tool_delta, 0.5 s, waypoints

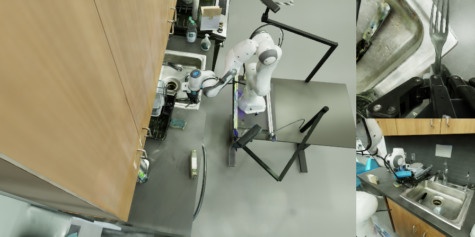R 114 1651 973, -1 100 0, 62 0 -78, 9. Camera 1856, 1 89 45, 100 -1 0

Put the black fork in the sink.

R540400543500495488491
